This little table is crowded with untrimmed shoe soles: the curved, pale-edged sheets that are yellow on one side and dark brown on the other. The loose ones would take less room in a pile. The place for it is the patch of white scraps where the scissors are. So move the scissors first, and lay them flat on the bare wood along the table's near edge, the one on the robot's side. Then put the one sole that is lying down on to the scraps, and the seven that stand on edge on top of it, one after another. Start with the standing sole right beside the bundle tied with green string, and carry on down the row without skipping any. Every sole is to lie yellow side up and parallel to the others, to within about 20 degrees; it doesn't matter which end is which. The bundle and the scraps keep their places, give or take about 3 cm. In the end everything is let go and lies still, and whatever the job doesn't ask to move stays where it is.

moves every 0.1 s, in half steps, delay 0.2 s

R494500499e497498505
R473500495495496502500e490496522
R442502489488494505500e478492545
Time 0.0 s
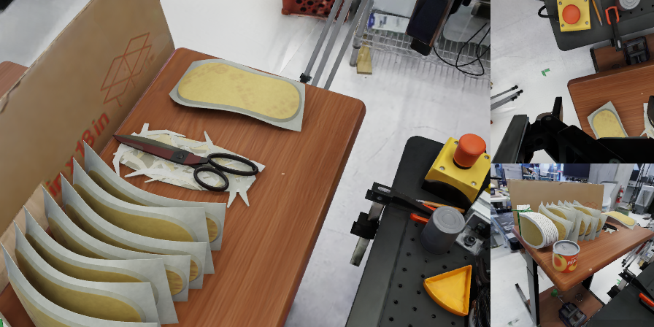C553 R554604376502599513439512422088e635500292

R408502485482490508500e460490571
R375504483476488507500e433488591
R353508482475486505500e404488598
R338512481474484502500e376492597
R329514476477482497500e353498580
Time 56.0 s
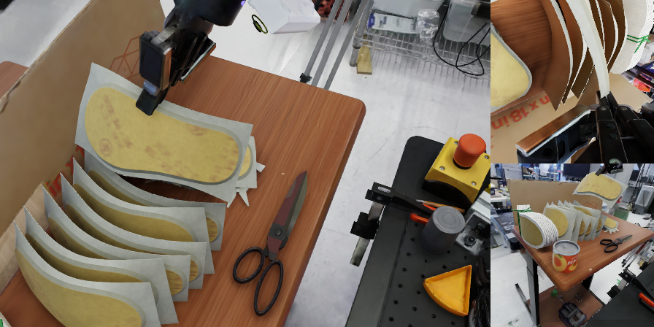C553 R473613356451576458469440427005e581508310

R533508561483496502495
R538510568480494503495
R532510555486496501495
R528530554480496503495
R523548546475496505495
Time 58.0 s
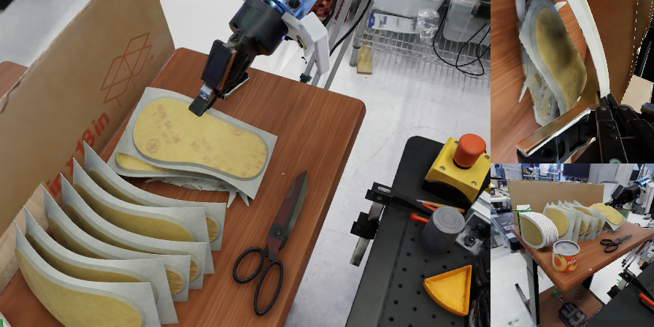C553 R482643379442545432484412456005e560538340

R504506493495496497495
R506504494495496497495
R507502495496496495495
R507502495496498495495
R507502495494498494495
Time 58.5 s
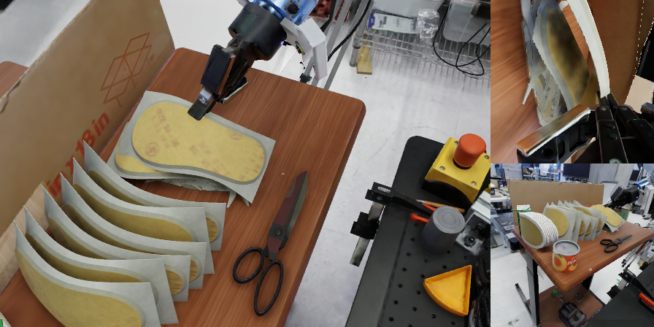C553 R482644379441544432485412456005e560540341

R507500495494498494495
R507500495496498495495
R506500497496498495495
R505500498496498495495
R504500497
R504500497
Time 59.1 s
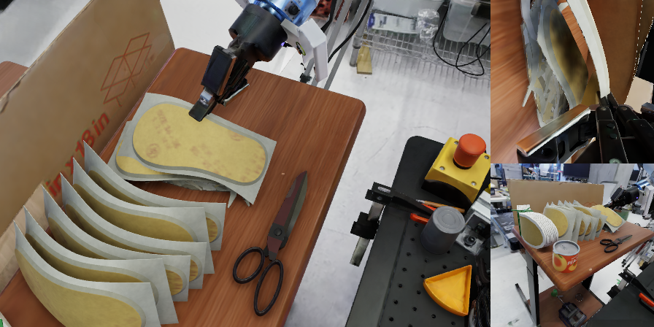C553 R482644379442543431485411458005e560541341

hold
hold
hold
hold
hold
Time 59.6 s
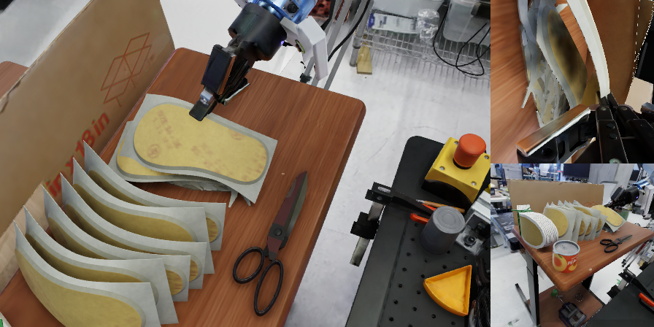C553 R482644378443543430484411458005e560541341

hold
hold
R502500501500500500519
R502500501500500500519
R504502509514500494518
R503500515527502492508
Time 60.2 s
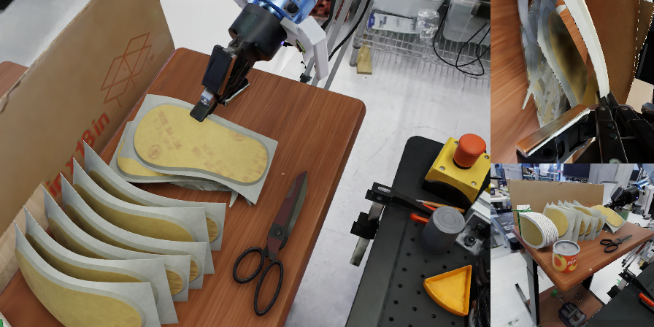C553 R483645378444543430483411458011e560541341

R504500522542502486500
R504492522550502484500
R508486518554502484500
R512484516555502482500
R520474518554502484500
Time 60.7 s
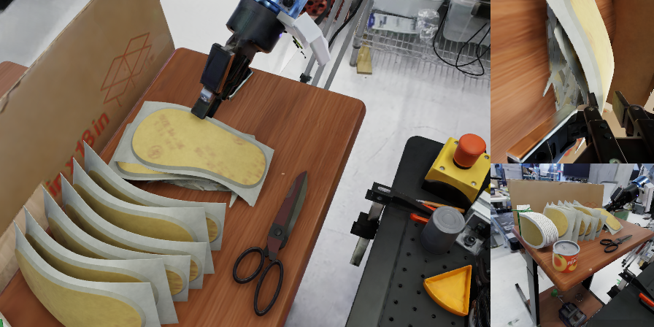C553 R483647383449560438477421443024e559538336

R523464521554502484500
R518420509541504488500
R512380495529504493500
R498380465520506497500
R488398442513506500500
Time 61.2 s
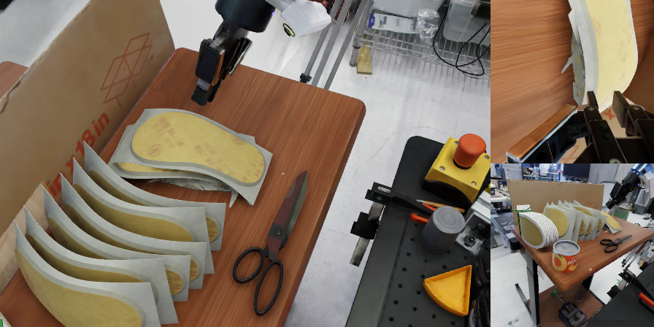C553 R483642387458582460470446421024e560528323

R483426421512506499500
R480460410512506499500
R479480405513508498500
R478492402514508496500
R490496426511506497500
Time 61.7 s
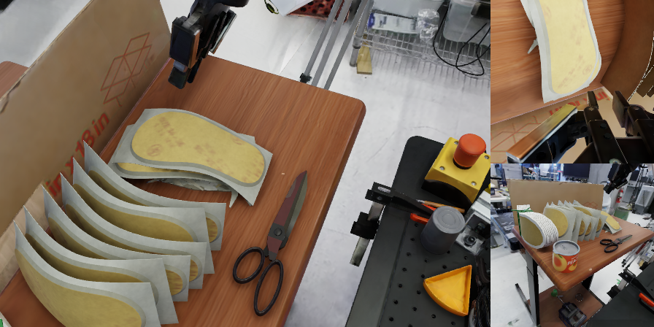C553 R477627377460586469467455417024e567517313

R491496427510506498500
R490494429510506498500
R485494422511506497500
R490492434510506498500
R488492430510506498500
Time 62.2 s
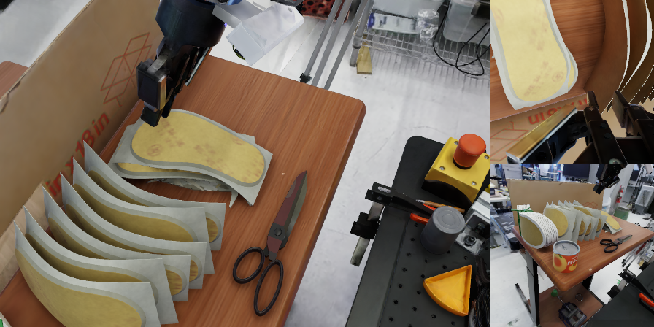C553 R471628363462590476464462415024e569514304

R487494427510506498500
R484494419511506497500
R489494435510506498500
R488496433510506498500
R487496432510506498500
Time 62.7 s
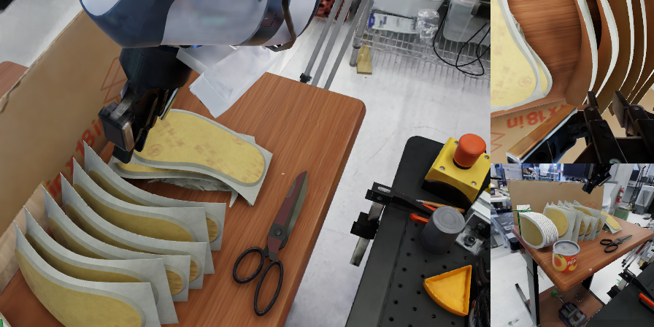C553 R464627349465592484461470413024e571513297

R483498425511506497500
R489498440510504498500
R487500439511506497500
R485504440513506498500
R479506437514506496500
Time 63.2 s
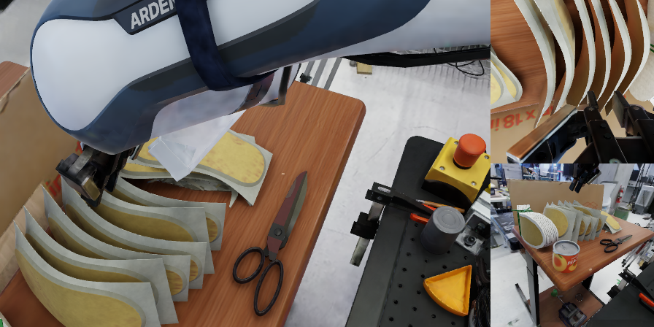C553 R458627334466594489459475412024e571513291

R482506449513506498500
R481512458513504498500
R480514469513504498500
R481514476510504498500
R483512482510504498500
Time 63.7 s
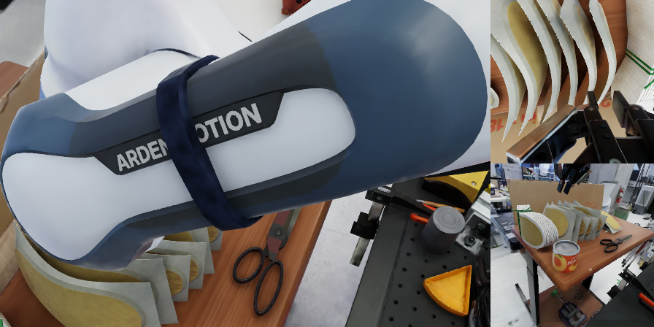C553 R454628321469595495457481412024e571515284

R487508491509504500500
R489508494506504501500
R492508498506502501500
R492510498506502501500
R493510496506502501500
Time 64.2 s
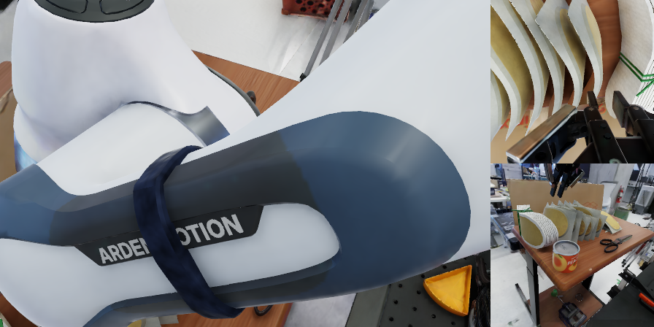C553 R452631316471596499456485411024e569517280

R492510494506502501500
R492510494
R493508496
R494504499
R496500503
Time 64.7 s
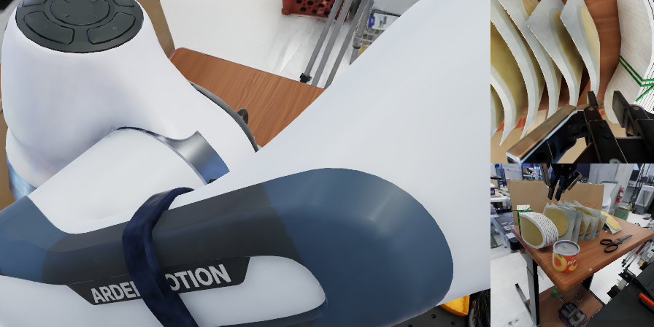C553 R451633314471596500456487411024e568519278

R496498503
R496496503
R496496503
hold
hold
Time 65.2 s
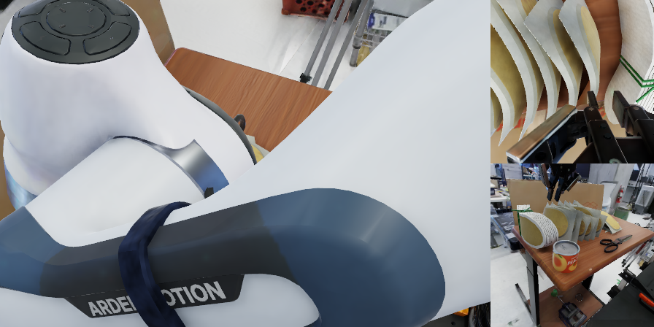C553 R451634314471596501456488411024e567520277

hold
hold
hold
hold
hold
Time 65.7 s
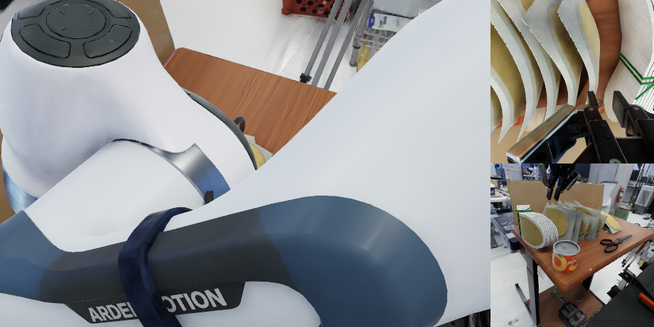C553 R450634315471596502455488411024e567520277

hold
hold
hold
hold
hold
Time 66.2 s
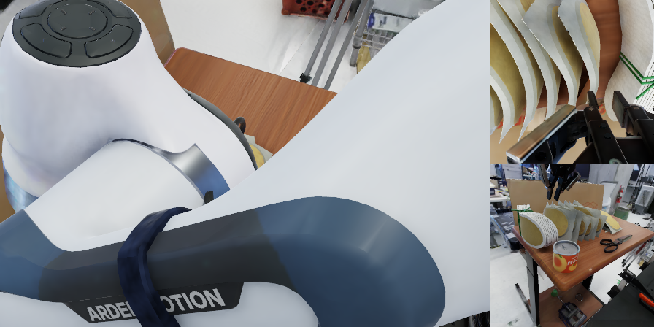C553 R450634315470595502455488412024e567520276

R499514502
R496528503
R495526502
R490532502
R487534502
R486532501
R483522502
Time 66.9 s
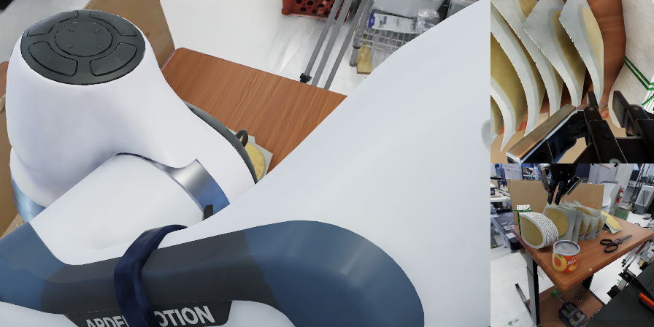C553 R451637315471596503454488412024e566522275

R481518501
R479516498
R477516497499494502500
R475520496
R474520497
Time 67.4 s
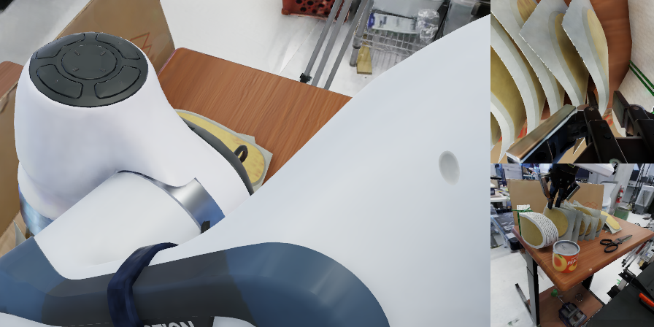C553 R451641315471596503453489412024e564524275

R476516498
R479510500
R480504499
R482502499
R483500498
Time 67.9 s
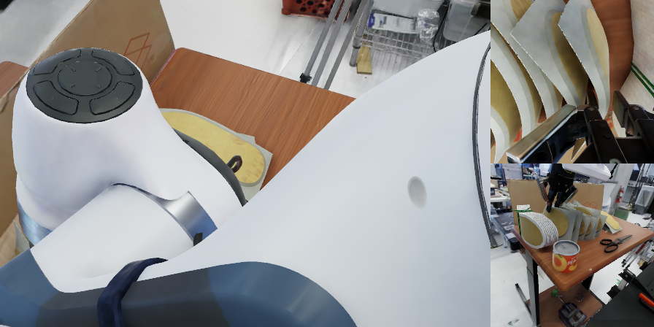C553 R450644315471596503454489412024e562525275

R483502498
R487502500
R490502502
R496502500
hold
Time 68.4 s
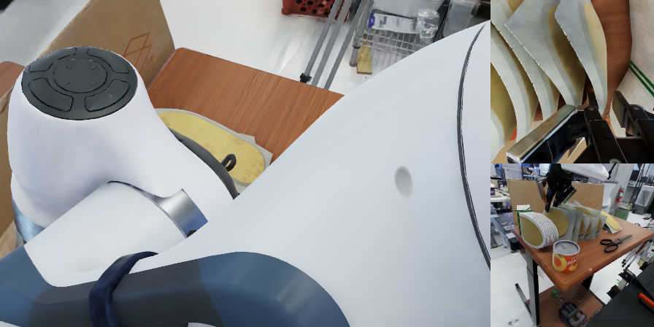C553 R448644315471596502455488411024e561526276

hold
hold
hold
hold
hold
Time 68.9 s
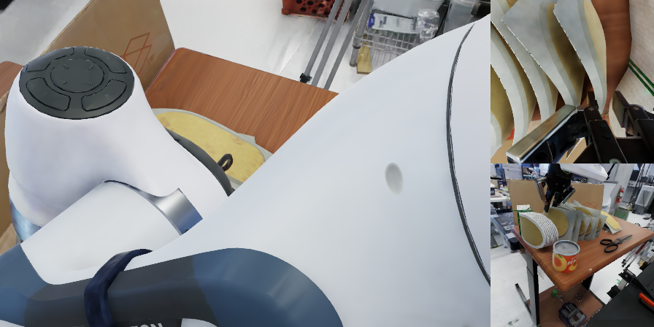C553 R447644315470596502456488411024e561526276

R500498500500502500476
R502498501500502500476
R500496500494500503480
R500494500488500505490
R507454499486500506495
R511414497485500508495
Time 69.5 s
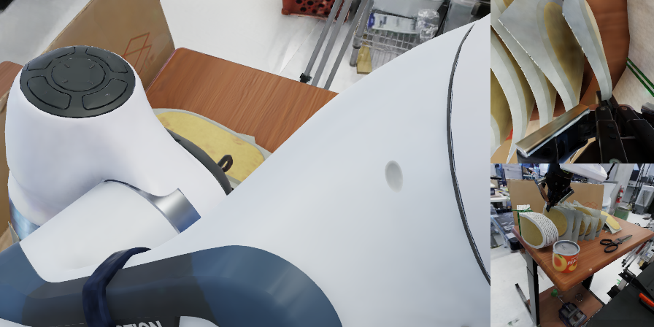C553 R447644314470595501456487411006e561526277

R516370491480498507495
R526340485477498508495
R549338501474496506495
R567348518469496506495
R580400541470494505495
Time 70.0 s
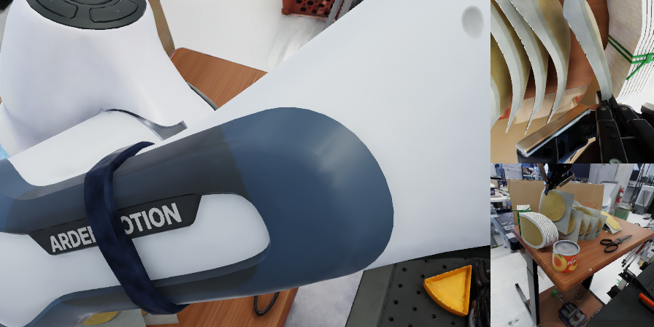C553 R444628316462593494456477413005e566519282

R585446557471492503495
R584482568474490502495
R566498547479492500495
R558502545481492501495
R554502543480490503495
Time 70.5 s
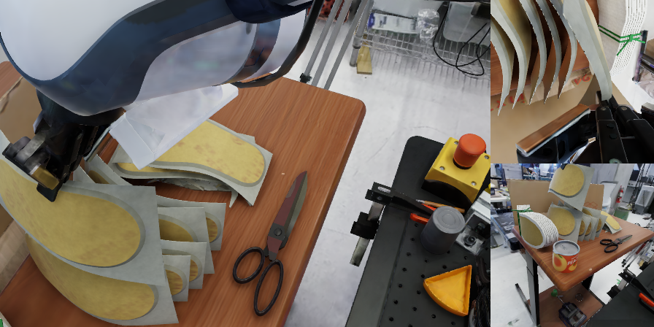C553 R453612328458589481459462417005e577509293

R556502553478490507495
R548498542481492506495
R550496547479492505495
R550496547479492505495
R552496555478492507495
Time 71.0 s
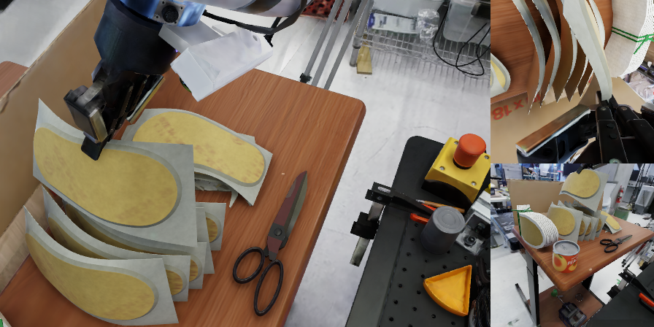C553 R460613341456585472463454419005e578508300

R540494544481492506495
R539496550481492506495
R537498554481492506495
R539500566481492506495
R530504555485494503495
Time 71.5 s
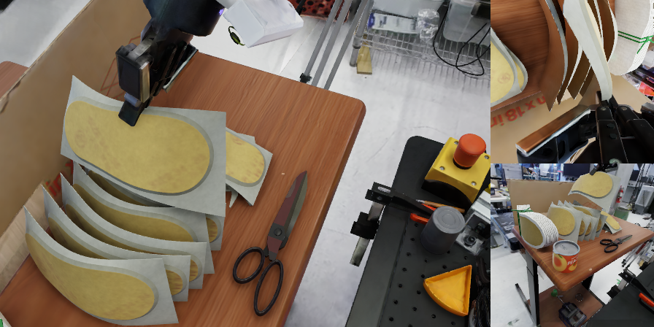C553 R468613352453580461468444424005e578509306

R531506560483494502495
R530506562483492502495
R535508571480492503495
R528508558485494503495
R525524554479494505495
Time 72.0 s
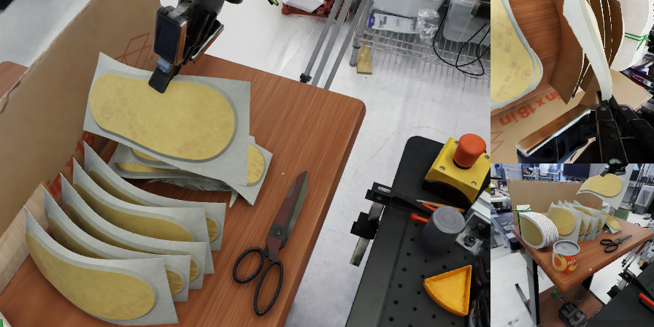C553 R475613364451573453473436429005e575512313

R521540550474492506495
R522554553469492506495
R515576544469492506495
R505590530467494507495
R496592512469494506495
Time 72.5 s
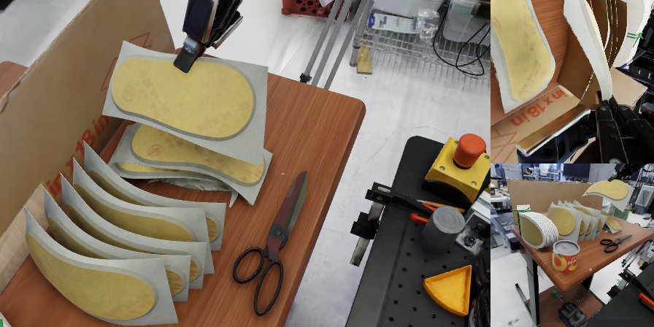C553 R481618376448563443478425437005e568520323

R492574502475494505495
R492560498478494502495
R490544497481494501495
R493532496483494502495
R496526498486496501495
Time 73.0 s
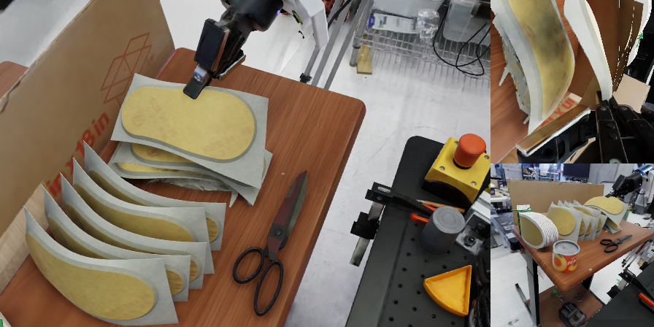C553 R481634379445551433483415450005e561534335

R499522497488496501495
R501516498488496501495
R500510496488496501495
R502510496491496500495
R502512496494496499495
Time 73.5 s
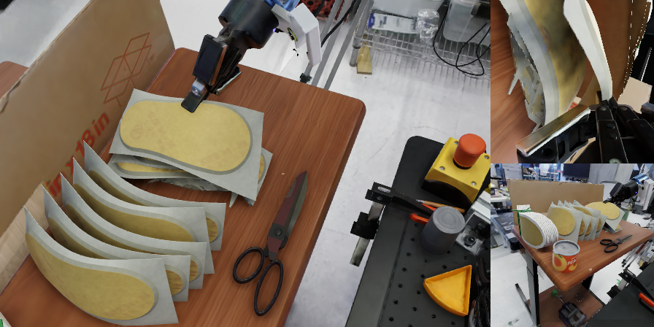C553 R480640379445546430485412454005e559540339

R502512496494496499495
R502506496494496499495
R502500496494496499495
R504496497495496497495
R505494496495496497495
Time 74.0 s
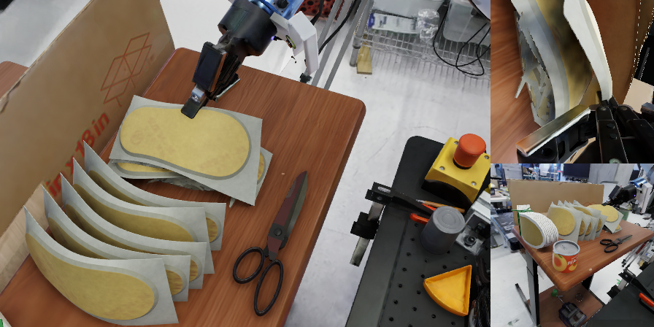C553 R479643379445545430485412455005e558543340

R505492496495498497495
R506494494495498497495
R506494497495498497495
R505496498
R503498499
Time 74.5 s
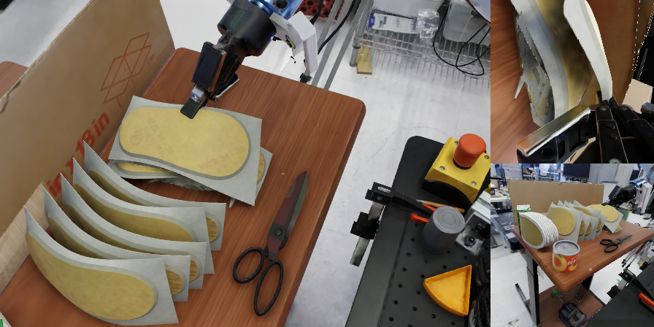C553 R479643379445544429486411456005e558543340

R503500499
hold
R504502497
hold
hold
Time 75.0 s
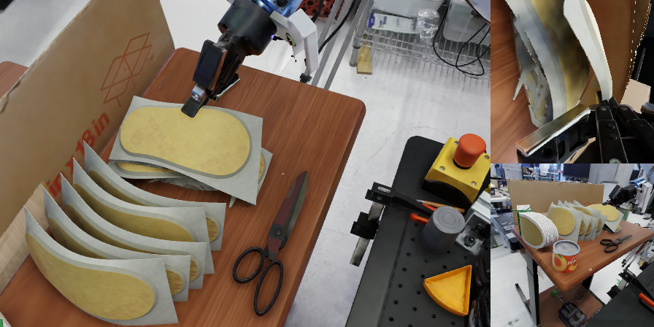C553 R480643379446543428485411458005e558543341

hold
hold
hold
R499500502500500500519
R501500503500500500519
R502500508514500496518
